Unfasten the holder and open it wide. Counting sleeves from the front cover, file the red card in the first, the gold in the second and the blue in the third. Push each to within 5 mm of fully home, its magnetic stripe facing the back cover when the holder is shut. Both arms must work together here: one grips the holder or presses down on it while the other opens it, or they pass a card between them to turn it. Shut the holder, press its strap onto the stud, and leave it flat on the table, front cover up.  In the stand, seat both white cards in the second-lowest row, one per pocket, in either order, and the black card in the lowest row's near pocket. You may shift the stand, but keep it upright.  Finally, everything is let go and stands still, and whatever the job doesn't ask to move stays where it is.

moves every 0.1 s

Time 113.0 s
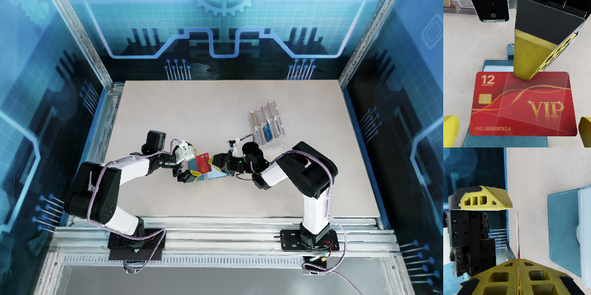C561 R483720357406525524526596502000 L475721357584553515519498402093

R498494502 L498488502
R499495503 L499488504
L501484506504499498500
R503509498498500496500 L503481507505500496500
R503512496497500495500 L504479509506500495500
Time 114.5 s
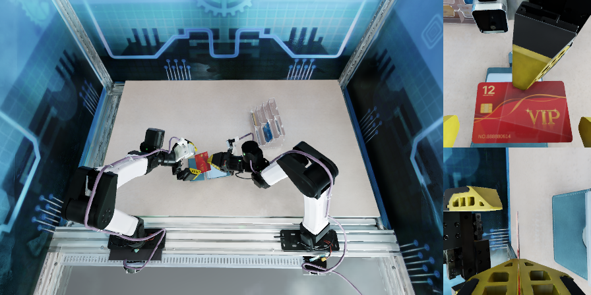C561 R483719358406524523526597502000 L476716357584551516519500402093

L498507498
R500498500 L498507498
R499497500 L498507498
R499497500 L498507498
R499498500 L498507498
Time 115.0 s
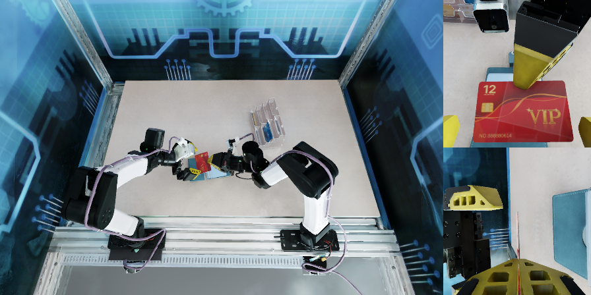C561 R483718357406524523525597503000 L476716357584551516519500402093

L498506498
L498506498
L498505498
L498505499
L499503500
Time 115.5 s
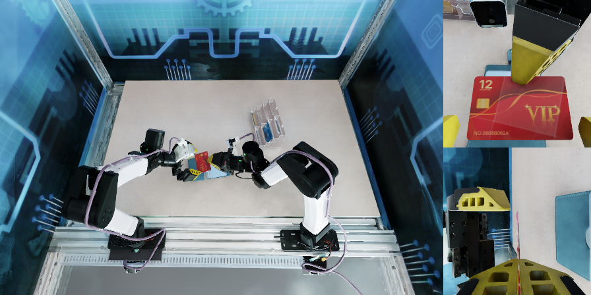C561 R483718358406523524524597503000 L475718357584552515519499402093

L499502500
hold
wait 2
L499500498
L499500497500498501500
L499500497
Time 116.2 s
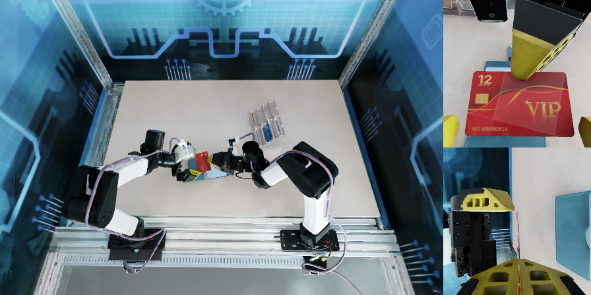C561 R483718358406523524524597503000 L475719356583554516520497402093

L500498498
L502495501503500499500
L503495502504500499500
L504496502504501499500
L504497503504501499500
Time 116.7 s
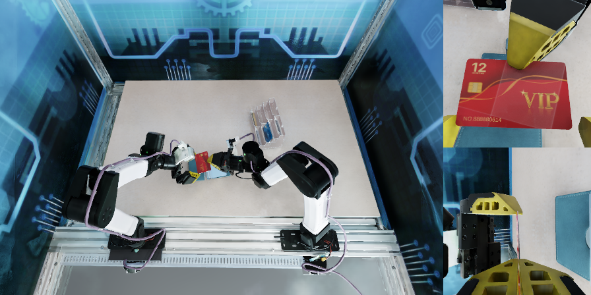C561 R483718358406523524524597503000 L474721355582555516522496402093

L505497504504501498500
L505499504504501499500
L505499503503501499500
L504498503503500499500
L504497503503500499500
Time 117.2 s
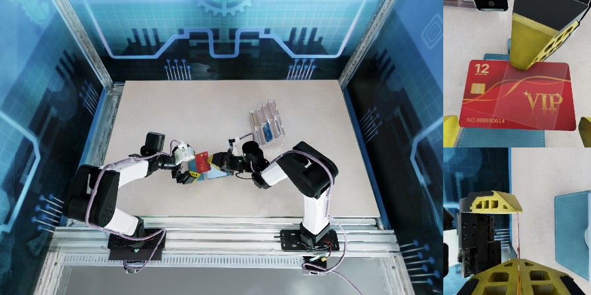C561 R483718357406523524524597503000 L474722356582555517522497403093

L504497503503501499500
L504496503503501499500
L504496502503501499500
L504497501
L503498500
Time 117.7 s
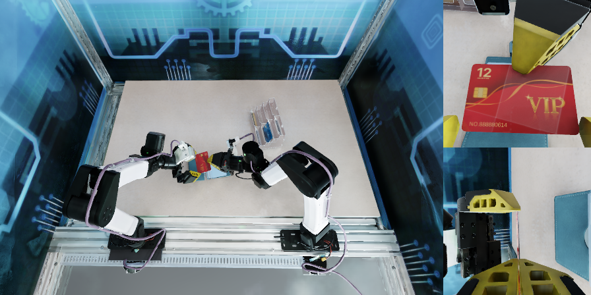C561 R483718358406523524524597503000 L475721357583553518522499402093

L502499500
hold
hold
L501501500
L503502500
L503502500
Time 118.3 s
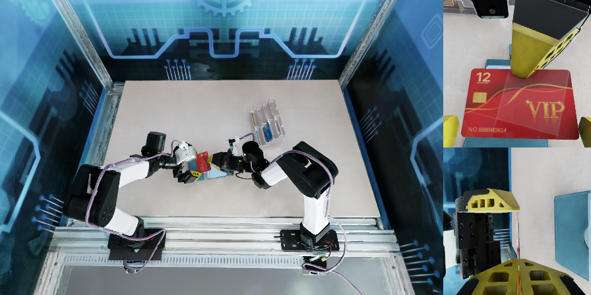C561 R483718358406523524524597503000 L476721357583553518521500402093

L501502500
hold
hold
hold
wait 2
L499501500499500500483
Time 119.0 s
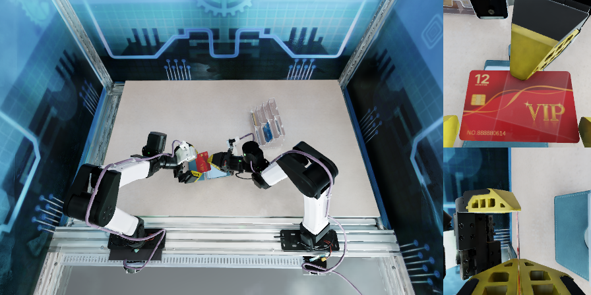C561 R483718358406523524525597503000 L476721357583553518521500402090

L499501500499500500483
L499500500499500500490
L499500500500500500492
L499500500500500500492
L500500500500500500492
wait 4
R500499499500499500522
R500500499500499500522
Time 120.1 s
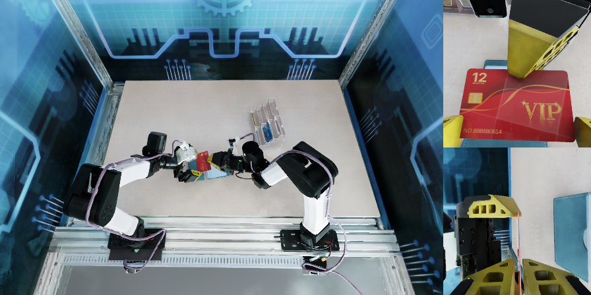C561 R483718358406523524525597503014 L476721357583553517521499402085

R500500499500500500516
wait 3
R512497503
R524494506
R531496505499496493500
R534494505499492487500
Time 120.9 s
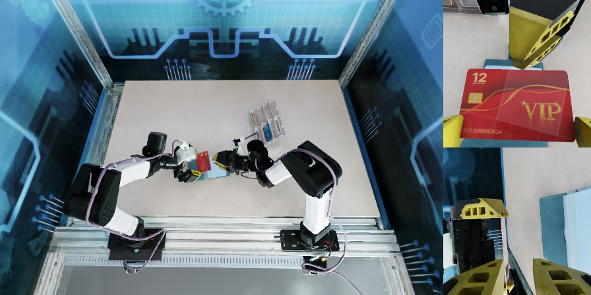C561 R490720359407528523529596499022 L476721357583553517521499402085

R531497499500487482500
R527503494499484480500
R524514488497483478500
R524523483495483476500
R522525479495483476500 L492508501498500506490
